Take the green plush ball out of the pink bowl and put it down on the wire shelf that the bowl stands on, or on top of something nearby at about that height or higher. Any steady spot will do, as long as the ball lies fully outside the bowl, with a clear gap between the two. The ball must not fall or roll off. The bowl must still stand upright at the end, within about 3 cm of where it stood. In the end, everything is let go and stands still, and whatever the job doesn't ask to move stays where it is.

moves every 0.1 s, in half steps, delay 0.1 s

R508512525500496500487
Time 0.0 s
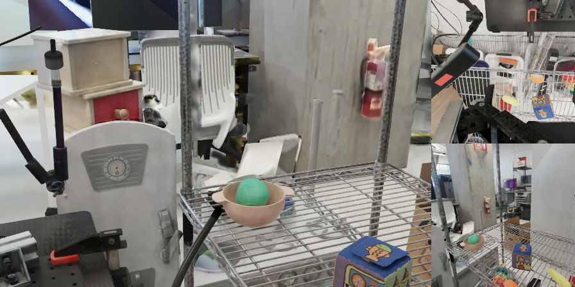C518 R476500347519598494468512594088e344429345

R519524551499490503487
R528534574499486503489
R535540589499486503500
R538544591501486502500
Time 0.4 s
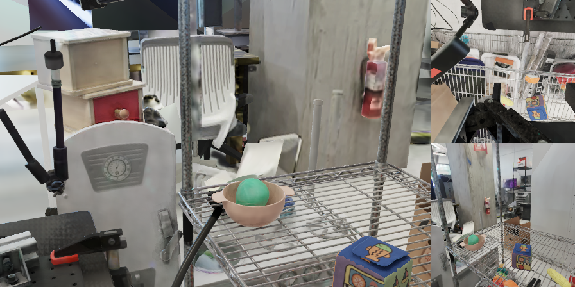C518 R478504355518598494462512592075e348427344

R538546591501484502500
R531534568501488502500
R529534569501488502500
R532534574501486502500
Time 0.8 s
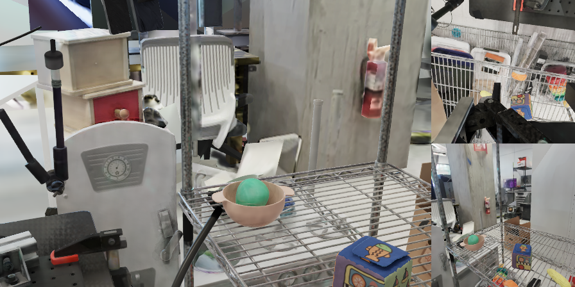C518 R482510366517598495455513588075e356423344

R537536585502484503500
R532528569502486503500
R536528572502486503500
R541530576502482503500
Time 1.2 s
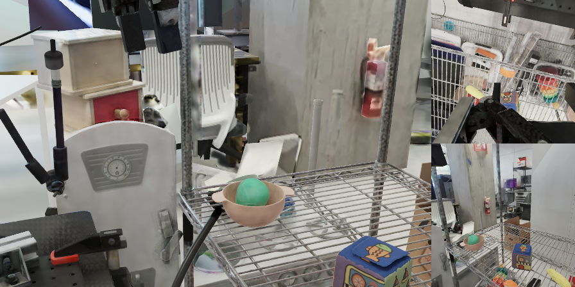C518 R485516376516599496448512584075e364420345

R542534586500478504500
R536528572500482504500
R539530572500480504500
R541532576500478504500
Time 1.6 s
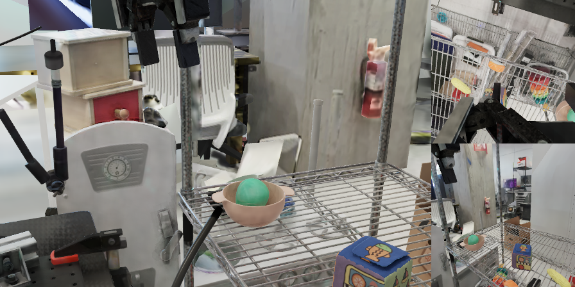C518 R488521386515599497440512579075e373417347

R544536585500474504500
R538530571502480503500
R539532572502478503500
R541536576502476503500
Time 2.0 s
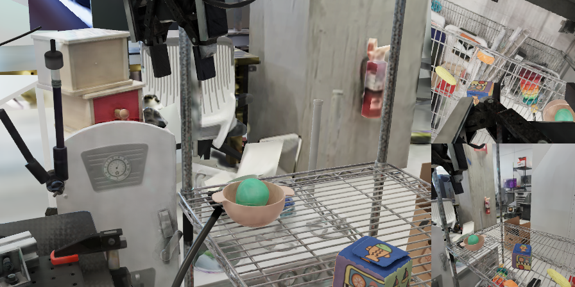C518 R492527395513599497432511573075e383415351

R542540586500474504500
R537532573500478504500
R538536575500478504500
R540538579503476505500
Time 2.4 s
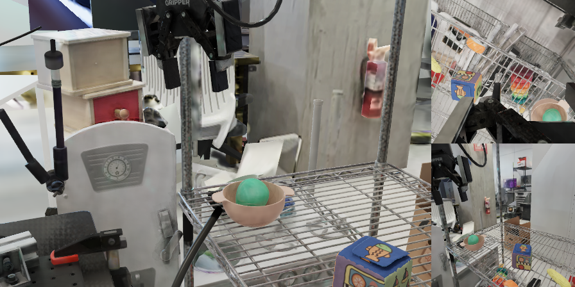C518 R495532405512599498424510565075e393415357

R542542586503472505500
R539534572502478503500
R540538574500478504500
R540542579500476504500
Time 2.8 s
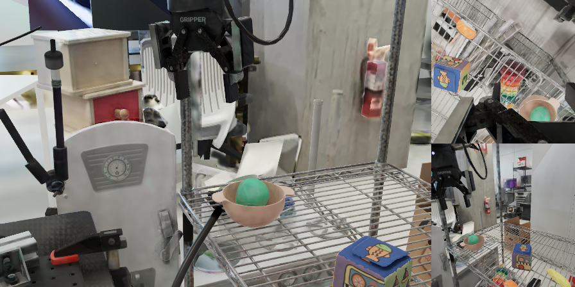C518 R499538414510600498417509556075e402416362

R542546586502474503500
R537538573502478503500
R538542575503478505500
R540544579503476505500
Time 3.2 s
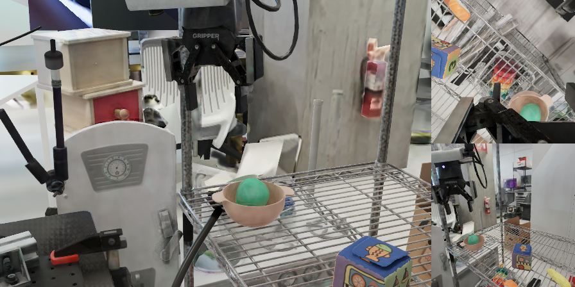C518 R502544424508600498412507546075e411419369

R542548586503474505500
R537538573502480503500
R536542576502480503500
R538546580502478503500
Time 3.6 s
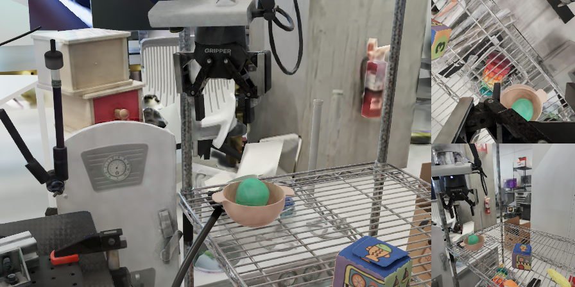C518 R505551433505600499407505537075e420423375

R542550586502476503500
R536540572504480502500
R539546572502480503500
R541548576501480502500
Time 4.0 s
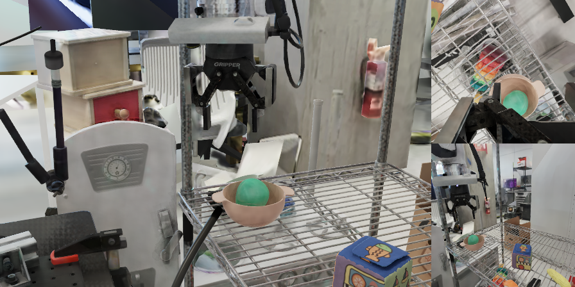C518 R508558442503600499404503527075e428428381

R543552584501478502500
R537542569501482502500
R537548569501482502500
R539550570499480503500
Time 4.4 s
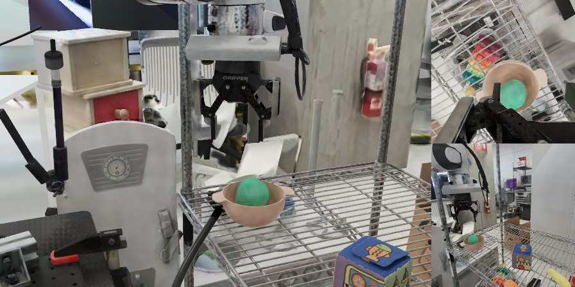C518 R511565452502600501402502520075e434435386

R541552573498480501500
R535544563498482501500
R531540556497486502500
R528532546497486502500
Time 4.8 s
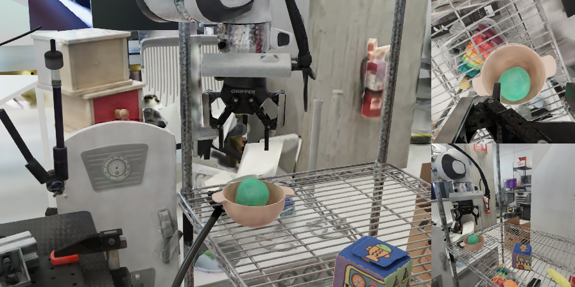C518 R515572460502600501401501512075e440442391

R526526540497488502500
R523520535497490502500
R520516530497492502500
R518514526497492502500
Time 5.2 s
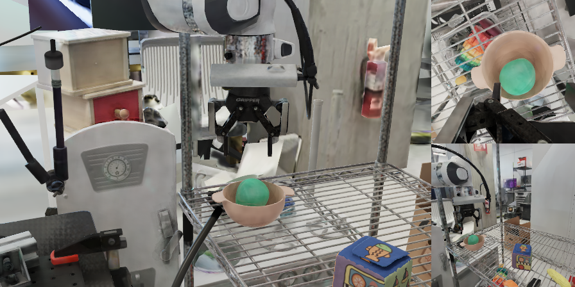C518 R517576465501600501400501509075e443447395

R516510523497492502500
R515510521497492502500
R515510521497492502500
R514508520498492501500
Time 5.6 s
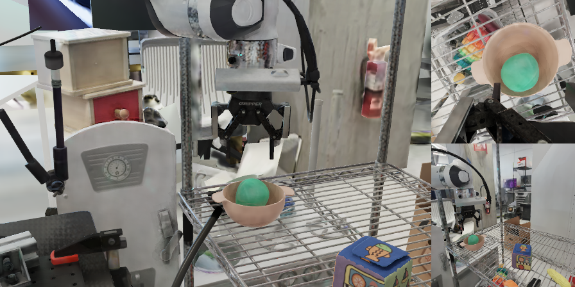C518 R518579468500600501400500507075e444451396

R514504515498494501500
R511500510498494501500
R509498507
R508496505
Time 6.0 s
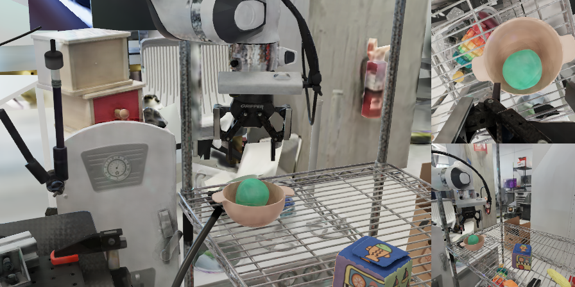C518 R519580469500600501400500506075e445452397

R508496505
R507496503
R504498502
hold
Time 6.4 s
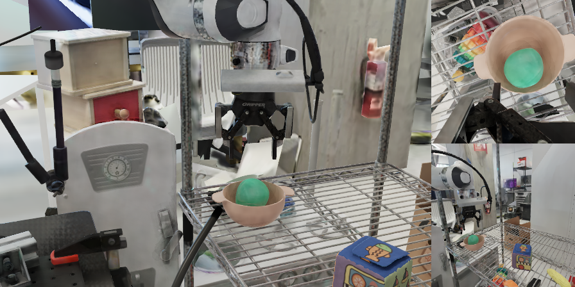C518 R520579469500600500400500504075e446453397

hold
hold
hold
hold
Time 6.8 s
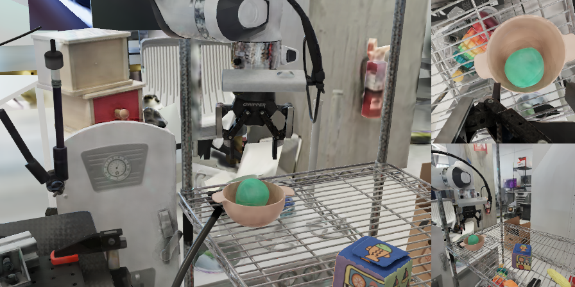C518 R520579470500600500400500504075e446454398

hold
R498528492
R496556486
R496554486
R499564491
R504562500
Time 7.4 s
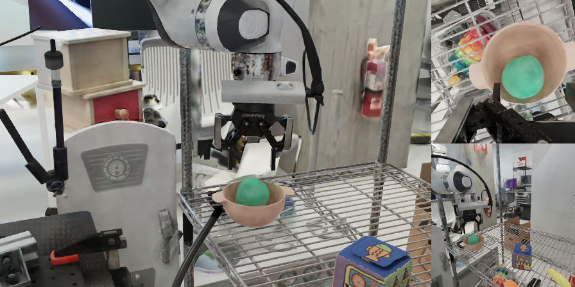C518 R518586467498600498400498504075e448456398

R507558503
R508552505503500493500
R511544507503502493500
R511536507503502493500
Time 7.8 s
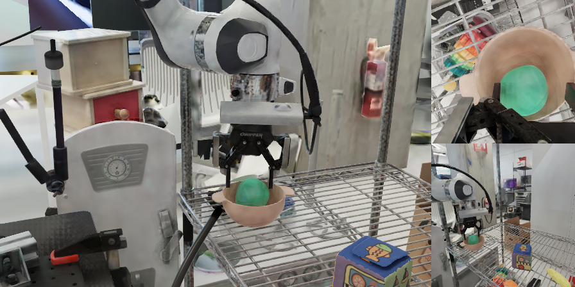C518 R517594466497600498400497503075e449460399

R514528508503502493500
R514524508503502493500
R513522506503502493500
R513524506503502493500
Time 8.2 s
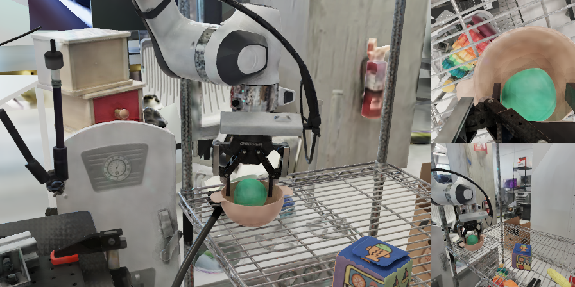C518 R518598467497600499400497503075e450463400

R513524506503502493500
R513520506503502493500
R513514506503502493500
R512508504503502493500
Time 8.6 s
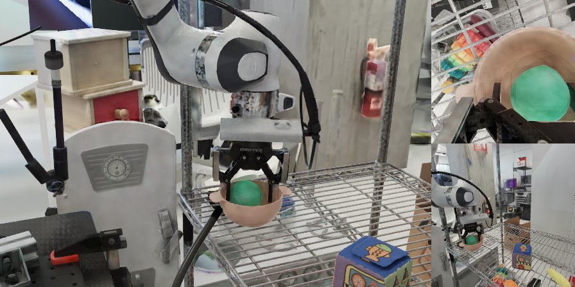C518 R518600467497600499400497503075e451464400

R512504504503502493500
R512502504503502493500
R508504502501502495500
R503504501
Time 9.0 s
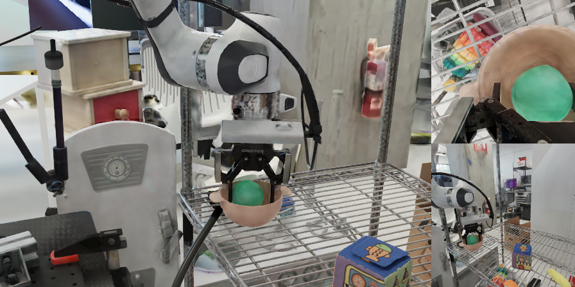C518 R519601467499600500400499504075e451465401

hold
hold
hold
hold
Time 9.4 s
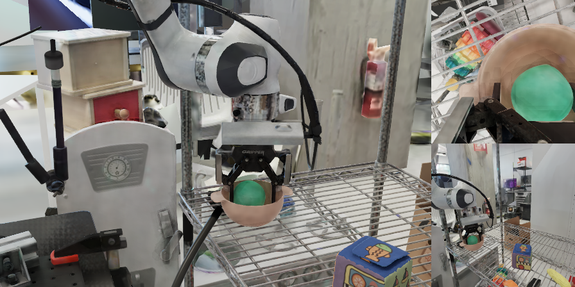C518 R519601468500600500400500504075e451465401

R498498497
R498498497
R498498497
hold
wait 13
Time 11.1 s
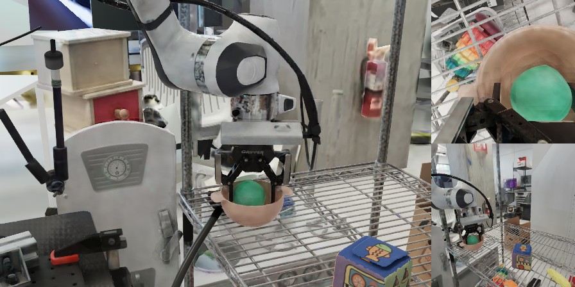C518 R519601467500600500400500504075e451465401

R500500500500500500460
R500500500500500500460
R500500500500500500460
R500500500500500500460
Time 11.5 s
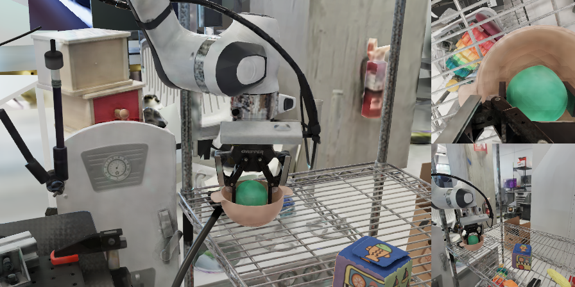C518 R519601467500600500400500504056e451465401

R500500500500500500460
R500502500500500500460
R500502500500500500460
R500500500500500500460
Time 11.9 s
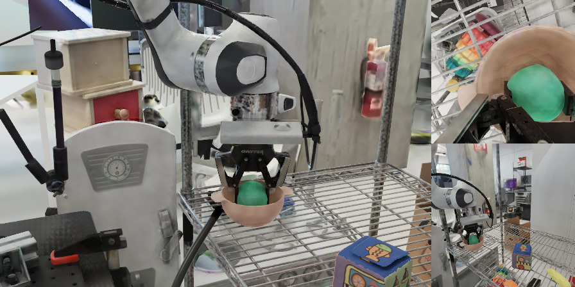C518 R519601467500600500400500504054e450464401

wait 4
R499460494
R499420487
R506388459
R510372431
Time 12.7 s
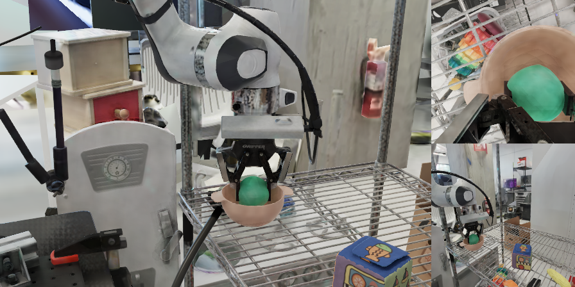C518 R521594467502600501400502505054e449460398

R515398407
R516432397497496507490
R517462399497496507490
R506484429498494508490
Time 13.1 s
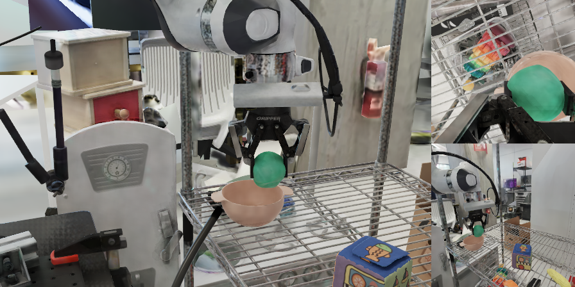C518 R527581453503600500400503506054e448450391

R508498435500494507490
R513504436500494507490
R522508428501496506490
R519504447500496504490
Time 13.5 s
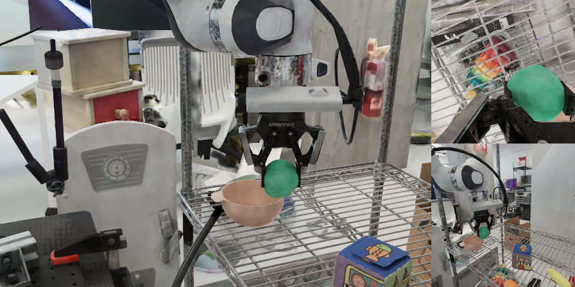C518 R530582441501600499400502506054e449448386

R519524454
R519544461502496503490
R521562464504494502490
R520558474503494501490
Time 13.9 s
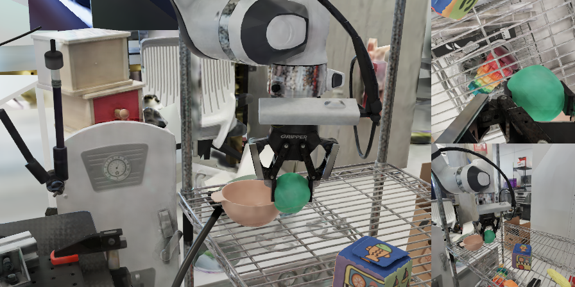C518 R532585433500600499400500506054e451449383

R518564487
R514562501
R514558508
R515554510
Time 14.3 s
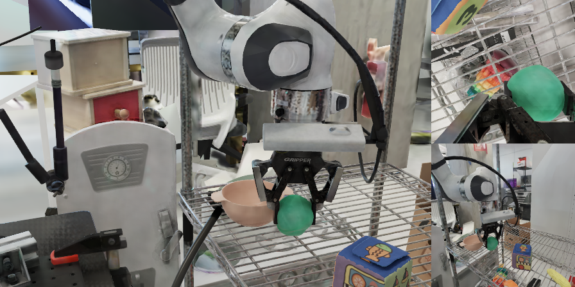C518 R532593430500600499400500506054e454453383

R520546509
R522540510
R524534509
R525532511
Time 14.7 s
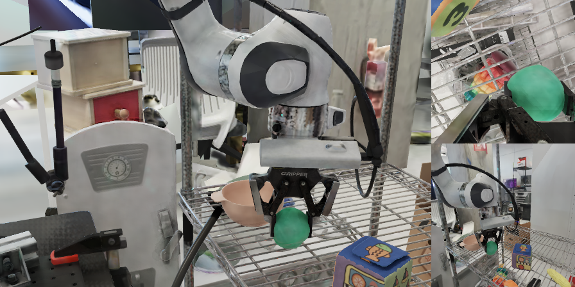C518 R531597430499600500400499506054e455455383

R525534511
R525534511
R524532509
R524526509
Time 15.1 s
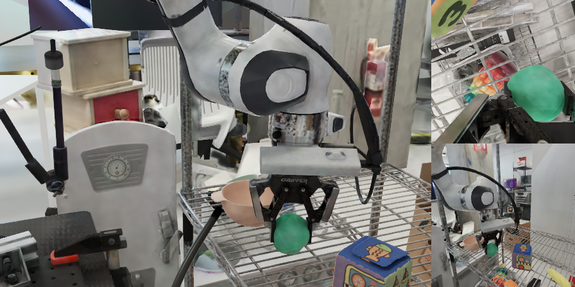C518 R531600430499600500400499506054e456457384

R524520509
R524516509
R524514509
R521514508
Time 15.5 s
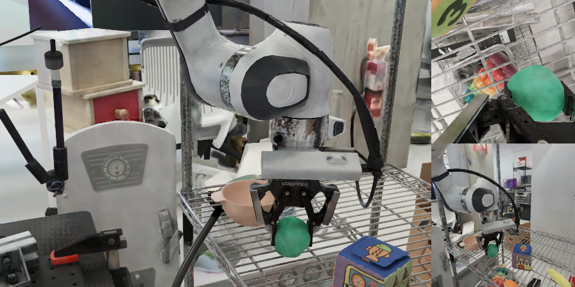C518 R533601430500600500400500505054e457459384

R514510508
R509506507
R502500503
hold
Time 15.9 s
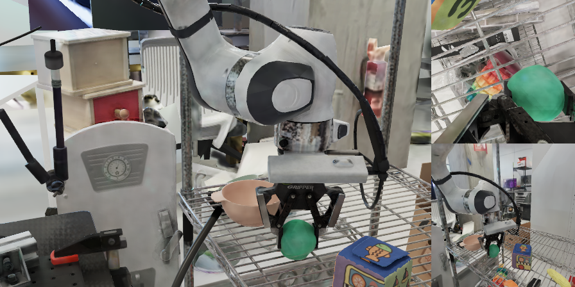C518 R535603431501600500400501503054e458461385

R496498498
R495498496
R495498496
R495498496
R495498496
R495498496
R493498497
R495498499
R496498498
R497496499
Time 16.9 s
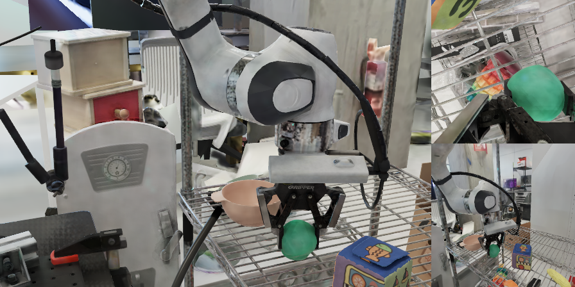C518 R535603431500600499400500503054e458461385

R497496499
R497496499
R497496499
R498496501
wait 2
R498496501501502502535
R498498501501502502535
R498498501502502499535
R500498500502500499528
